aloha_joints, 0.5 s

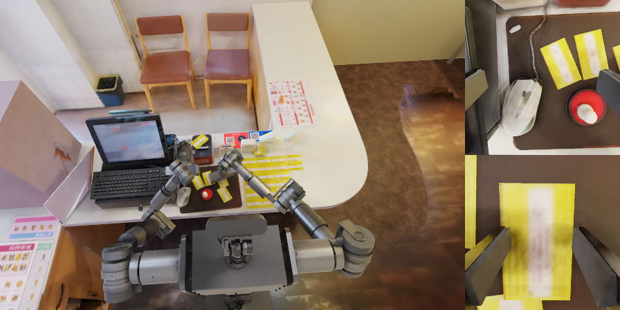R joints 154 -111 -131 -43 22 90 24, 524 50 22, 26 8 -96, 33 -94 1, 42. L joints -120 -94 137 -115 -6 126 -50, 498 230 155, 34 0 -94, 0 -100 0, 80. Camera -139 8 1390, 51 -2 -86, -6 -100 -2
[-2.091, -1.648, 2.389, -2.016, -0.099, 2.191, -0.871, 1.00, 2.692, -1.935, -2.281, -0.752, 0.387, 1.565, 0.418, 0.53]

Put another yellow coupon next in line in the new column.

[-2.091, -1.648, 2.389, -2.016, -0.099, 2.191, -0.871, 1.00, 2.699, -1.947, -2.282, -0.717, 0.388, 1.542, 0.416, 0.28]
